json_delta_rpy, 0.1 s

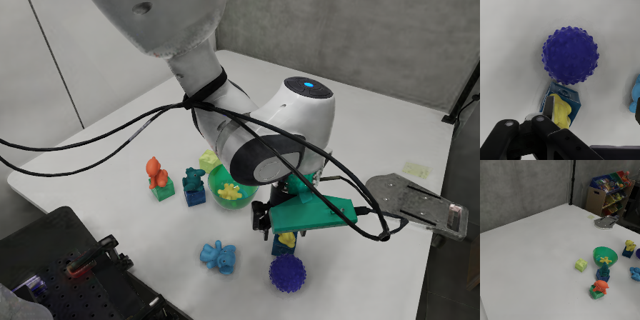R 477 -191 170, -1 -1 -100, -78 62 0, 75. Camera 146 -377 718, 53 51 -68, 69 -72 1

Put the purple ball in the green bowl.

{"arm": {"position": {"x": -0.9, "y": -2.2, "z": -2.7}, "rotation": {"roll": -0.1, "pitch": -0.1, "yaw": -0.6}, "grip": 0.87}}
